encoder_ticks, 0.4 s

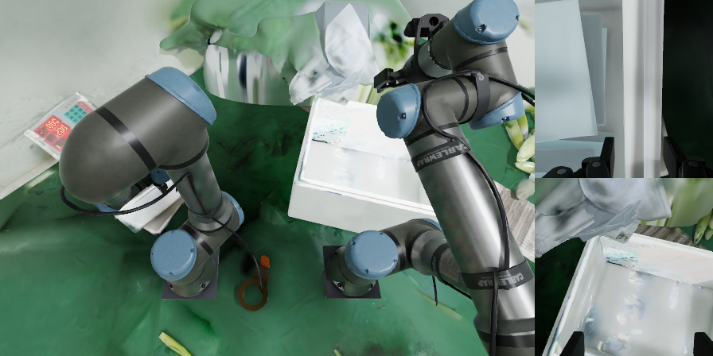R joints -73 -53 -112 -79 83 14, 366 -315 670, 47 -1 -88, 1 -100 1, 88. L joints -41 -94 -146 -28 91 92, 314 413 242, 1 1 -100, -69 -72 -1, 44. Camera -194 17 1204, 49 -1 -87, 0 -100 0
1215,1441,774,1152,2992,2209,88,1580,977,382,1727,3087,3100,44

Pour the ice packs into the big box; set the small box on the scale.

1215,1441,774,1152,2992,2209,88,1580,964,378,1742,3087,3100,44
